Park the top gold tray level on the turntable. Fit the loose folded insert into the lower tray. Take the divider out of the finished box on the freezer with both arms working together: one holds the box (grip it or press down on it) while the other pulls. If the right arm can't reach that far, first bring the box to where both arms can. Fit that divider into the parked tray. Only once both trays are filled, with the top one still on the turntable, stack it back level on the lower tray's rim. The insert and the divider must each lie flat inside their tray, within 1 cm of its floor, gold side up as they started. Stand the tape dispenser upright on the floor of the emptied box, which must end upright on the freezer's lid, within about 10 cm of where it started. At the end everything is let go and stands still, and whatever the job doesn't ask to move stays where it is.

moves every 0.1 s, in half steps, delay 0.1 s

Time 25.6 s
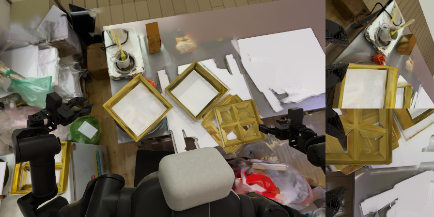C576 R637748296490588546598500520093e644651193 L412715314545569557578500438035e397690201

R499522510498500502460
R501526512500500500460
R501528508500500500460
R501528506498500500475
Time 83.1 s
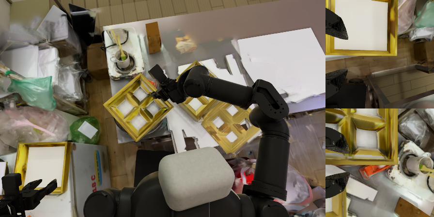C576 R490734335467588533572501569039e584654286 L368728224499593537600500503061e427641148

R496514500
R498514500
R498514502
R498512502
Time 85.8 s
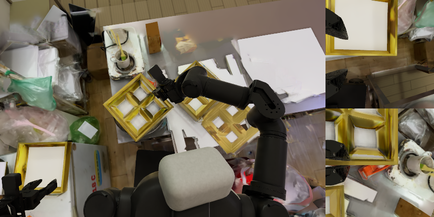C576 R489736336467588534573501568008e582655286 L368728224499593537600500503061e427641148

R500468500
R495458506
R493452511
R495464510
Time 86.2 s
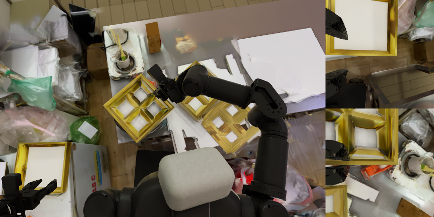C576 R489733334468589532573501569008e583653286 L368728224499593537600500503061e427641148

R495478510
R495486508
R495486508
R495486508
R495486508
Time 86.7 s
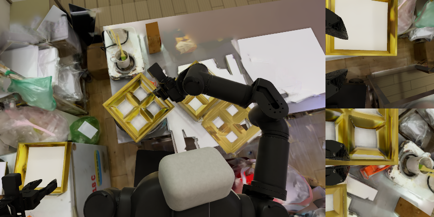C576 R489731335468589532573501569008e583652286 L368728224499593537600500503061e427641148

R495488508
R497492506
R498496502
hold
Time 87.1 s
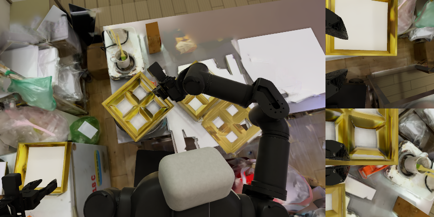C576 R489730336467588533573501569008e583652286 L368728224499593537600500503061e427641148

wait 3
R502500504e502500500
R511500517502500502493e510500499
R525500536504500504493e520500496
R543500554505500507493e531502495
R560500568505500507493e539502491
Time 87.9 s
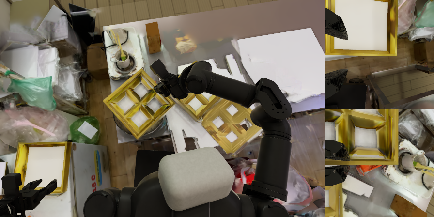C576 R492729340465587535572502569008e586652286 L368728224499593537600500503061e427641148

R576504573505500507493e543502490
R592506575504500504493e547504486
R610510572504500502493e550504484
R624510567e554502481
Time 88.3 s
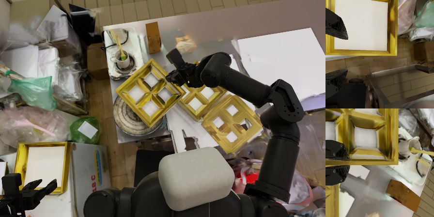C576 R507729355460584538571502570008e594652283 L368728224499593537600500503061e427641148

R637512559500500498493e554502479
R644514547498500496493e550504476
R647512535497502494493e548504476
R646514523495502493493e546502476
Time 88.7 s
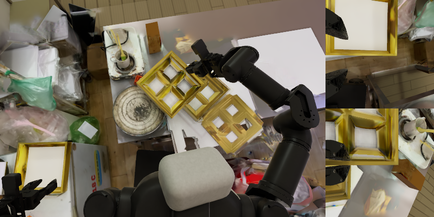C576 R530730366461584538570501571008e604652280 L368728224499593537600500503061e427641148

R637512512492502495493e542500476
R626512503493504493493e536502477
R607510498493504493493e530502481
R575508495494502497493e521502486
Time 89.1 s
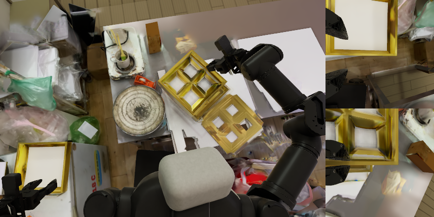C576 R561732369465587535571500570008e613652275 L368728224499593537600500503061e427641148

R547506496e513500491
R520506496e506502497
R506506497
R500504498
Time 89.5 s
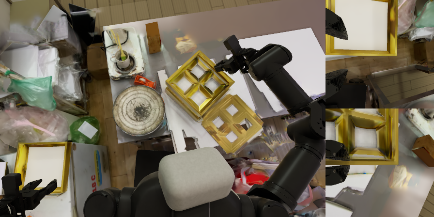C576 R569732369466588534572501570008e615652273 L368728224499593537600500503061e427641148

R500506496
R500504496
R500504496
R500504498
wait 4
R500510500
R502520500
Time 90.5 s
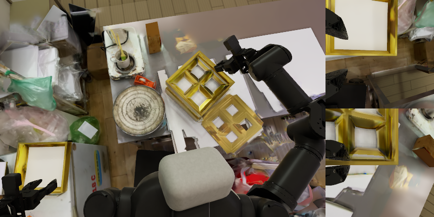C576 R569733368466588533572501570008e615652273 L368728224499593537600500503061e427641148

R502526500
R502524500
R500518500
R502516502
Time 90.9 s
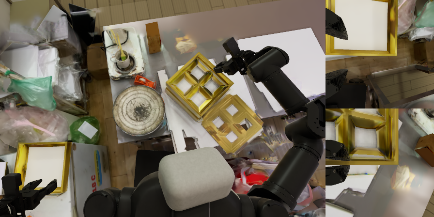C576 R569737368466588533572501570008e615654273 L368728224499593537600500503061e427641148

R502516502
R502516500
R500514500
R500514500
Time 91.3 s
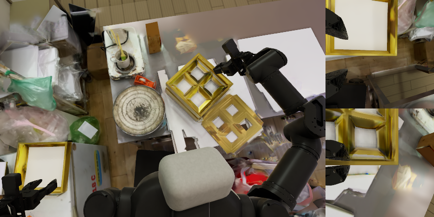C576 R569740369466588533572501570008e614655273 L368728224499593537600500503061e427641148

R500512500
R502512500
R500510502
R500510500
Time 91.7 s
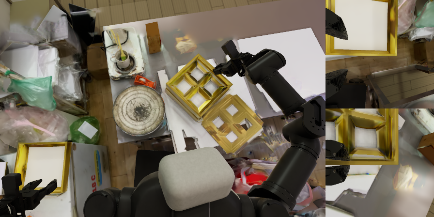C576 R569742369466588533572501570008e614657273 L368728224499593537600500503061e427641148

R500510500
R502510500
R500508500
R500508502
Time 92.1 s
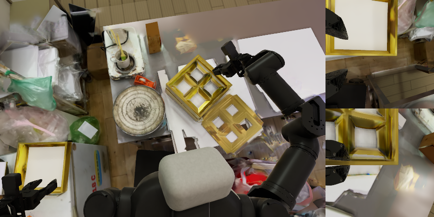C576 R569744368466588533572501570008e614657273 L368728224499593537600500503061e427641148

R500510502
R502512500
R500512500
R500508500
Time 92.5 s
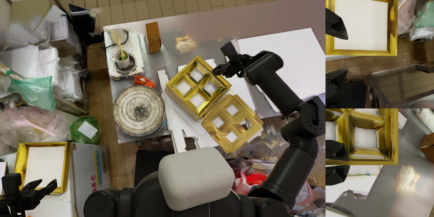C576 R569745369466588533571501570008e613658273 L368728224499593537600500503061e427641148

R502506500
R502506500
R502506500
R502506498
R502506498
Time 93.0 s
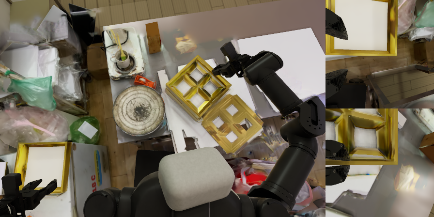C576 R569745369466588533571501570008e613658273 L368728224499593537600500503061e427641148

R502504498
R502504498
R502504498
R502504498
R502504498
R502504498
R502504498
R502504498
R502502498500502498515
R502502498498502498515
R500500496498500500513
R496496500500500500506
R500486496
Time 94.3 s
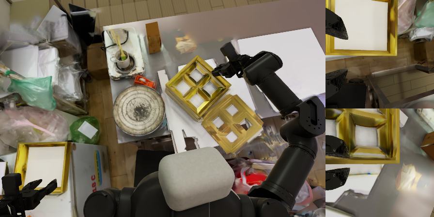C576 R570746369467588533572501569020e613658273 L368728224499593537600500503061e427641148

R507474493
R512466495
R512462499
R510464497
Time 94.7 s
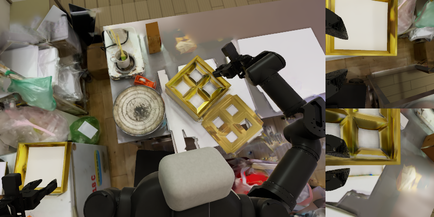C576 R571743366467589532572501570022e616657272 L368728224499593537600500503061e427641148

R510464497
R510470499
R510468499
R510466495
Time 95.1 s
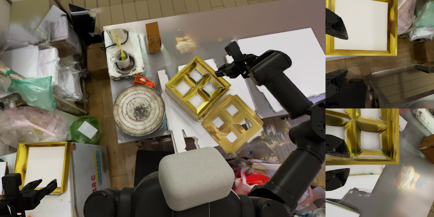C576 R572738364467589533572501570022e618654270 L368728224499593537600500503061e427641148

R510464497
R510464497
R510464497
R510464497
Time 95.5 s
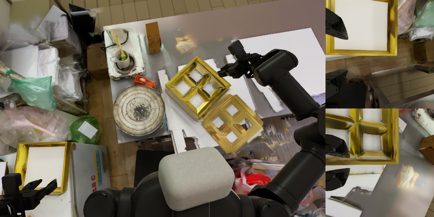C576 R574733363467589533572501569022e621652268 L368728224499593537600500503061e427641148

R508468497
R504480500
R502488504
R500492504
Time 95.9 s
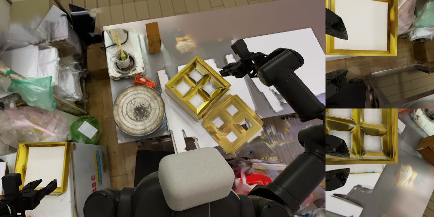C576 R576730361467589533572501569022e623650267 L368728224499593537600500503061e427641148

R502492504
R502492504
R502492504
R500494502
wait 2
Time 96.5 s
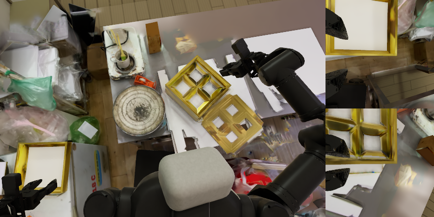C576 R576729362467588533572501569022e623650267 L368728224499593537600500503061e427641148

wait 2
L498500504e496500502
L497502512500504500500e488500505
L494506526500508500500e475504512
L490510541502514498500e460506518
L491514557502518498500e447510527
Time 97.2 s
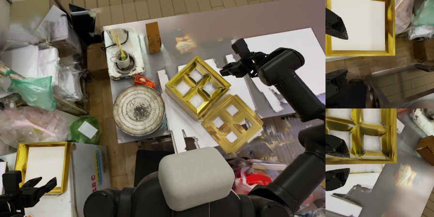C576 R576729362467588533572501569022e623650267 L368729228500593537600500499061e424641150

L490516569502520498500e439512535
L492518584504524496500e430514544
L494522592504528496500e425514555
L499524602502532496500e420516565
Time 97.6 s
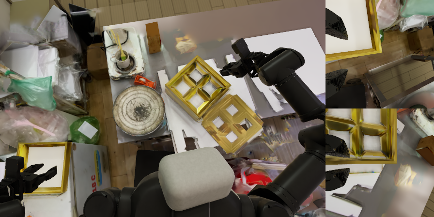C576 R576729362467588533572501569022e623650267 L366732242508592539599499484061e411644157

L506526613502534496500e419518579
L513526626504536498500e420518589
L520526630502540498500e425518602
L532526635502542498500e429518614
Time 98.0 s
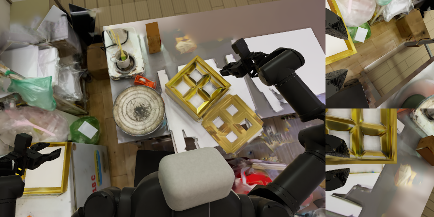C576 R576729362467588533572501569022e623650267 L367737265519591537592498460061e396647173

L542526640502544500500e437516625
L554526639500544502500e448514632
L563522642500546502500e459514641
L574520641500548504500e473512646
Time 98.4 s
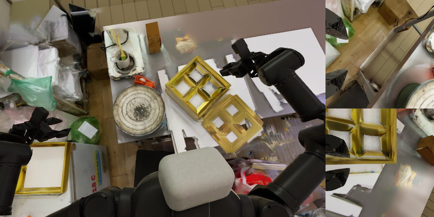C576 R576729362467588533572501569022e623650267 L376741293529591531575498434061e384650198

L582518636499548506500e487508647
L595514631501550506500e503506647
L601512624501550508500e517504646
L606510616499548510500e529502641
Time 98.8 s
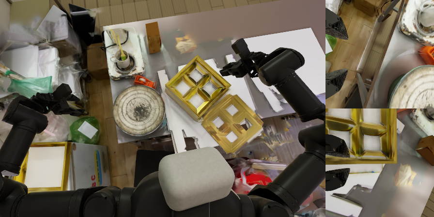C576 R576729362467588533572501569022e623650267 L393744319534592520548501413061e383651227

L613504609501546510500e542500636
L611500600501546512500e551494627
L612500588501544512500e560494618
L613498581503542512500e567494606
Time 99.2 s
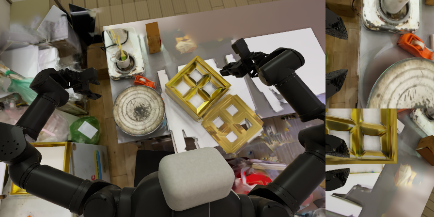C576 R576729362467588533572501569022e623650267 L415745340532594510518504402061e391651253

L608494568503540512500e570492595
L603492560503538512500e571492583
L596492551503534512500e572492573
L589492542503530512500e569492560
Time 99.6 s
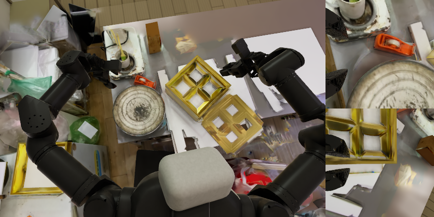C576 R576729362467588533572501569022e623650267 L437744353526596504490506401061e404650271

L579490535503528510500e562494550
L566490528503524508500e555494539
L550494523503518508500e543494530
L537496515501512506500e532496521
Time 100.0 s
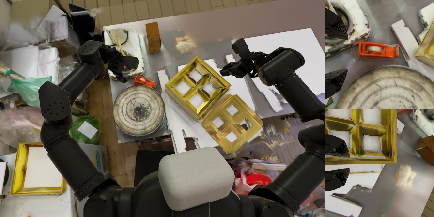C576 R576729362467588533572501569022e623650267 L452743359520598501471507404061e415649280

L521496508500506504500e519498512
L506498503e508498505
hold
hold
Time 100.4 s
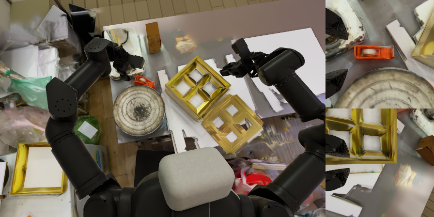C576 R576729362467588533572501569022e623650267 L456742360518598501467507406061e419648283

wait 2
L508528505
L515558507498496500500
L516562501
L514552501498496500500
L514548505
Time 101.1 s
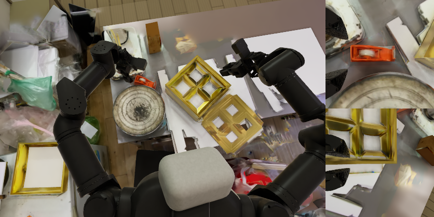C576 R576729362467588533572501569022e623650267 L458751361518598500469506405061e424653285

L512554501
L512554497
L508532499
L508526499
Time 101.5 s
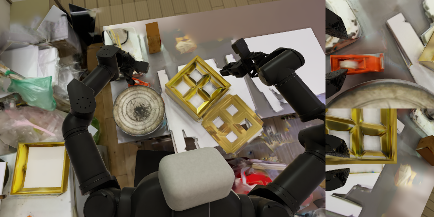C576 R576729362467588533572501569022e623650267 L459761362518598500470506405061e428659286

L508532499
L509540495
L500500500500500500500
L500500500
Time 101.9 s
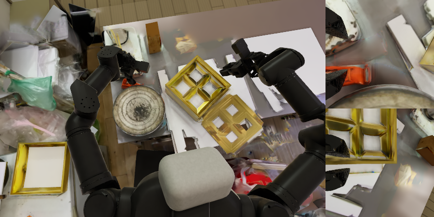C576 R576729362467588533572501569022e623650267 L460763363518598501471506405063e430661287

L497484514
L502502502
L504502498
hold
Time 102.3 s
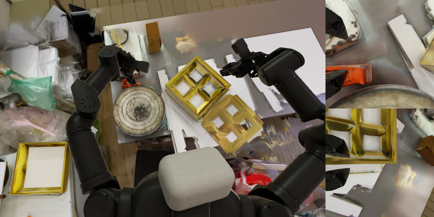C576 R576729362467588533572501569022e623650267 L459762364517598501471506405062e431661287

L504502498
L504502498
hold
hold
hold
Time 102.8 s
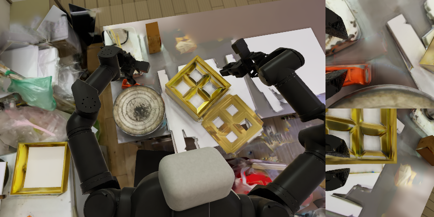C576 R576729362467588533572501569022e623650267 L460762364518598501471506405062e430660287

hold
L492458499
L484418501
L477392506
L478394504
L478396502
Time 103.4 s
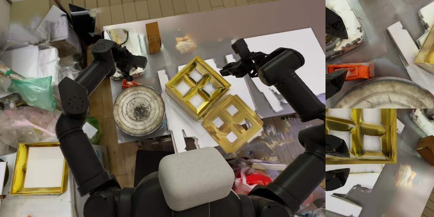C576 R576729362467588533572501569022e623650267 L457747363518598501471506405062e424652285

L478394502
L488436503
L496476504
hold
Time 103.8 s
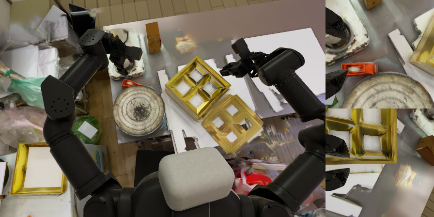C576 R576729362467588533572501569022e623650267 L454731364518598501471507405062e420644283

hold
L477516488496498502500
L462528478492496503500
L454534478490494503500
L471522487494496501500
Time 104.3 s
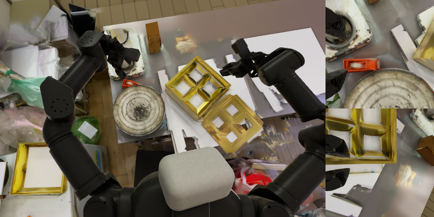C576 R576729362467588533572501569022e623650267 L450734361517598498472503404062e419645283

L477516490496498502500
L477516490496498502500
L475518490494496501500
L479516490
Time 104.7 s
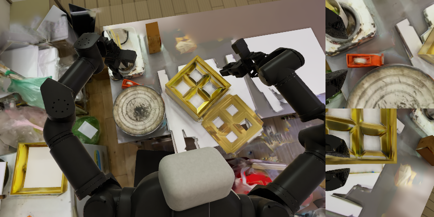C576 R576729362467588533572501569022e623650267 L446737359517598495474500403062e418647282

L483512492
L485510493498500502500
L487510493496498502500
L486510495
